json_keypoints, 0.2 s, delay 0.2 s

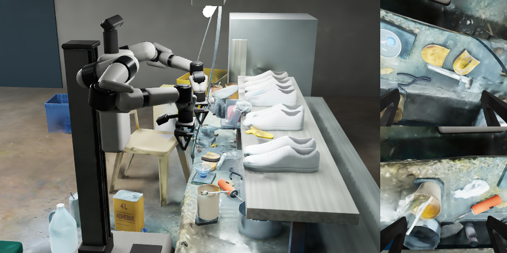R 310 -191 287, -1 -2 -100, 2 100 -2, 89. L 327 201 254, 0 5 -100, -25 97 5, 89. Camera 498 -1749 928, -10 93 -34, 99 11 0
{"right": {"points": [310.8, -189.0, 407.3, 309.0, -245.7, 288.3, 310.8, -136.5, 286.4]}, "left": {"points": [327.9, 194.3, 374.2, 313.6, 253.5, 257.3, 341.1, 148.2, 251.4]}}

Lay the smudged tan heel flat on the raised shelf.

{"right": {"points": [310.8, -189.0, 407.3, 309.0, -246.0, 288.3, 310.8, -136.2, 286.4]}, "left": {"points": [348.2, 179.3, 307.8, 305.3, 225.8, 192.2, 383.6, 150.5, 184.1]}}
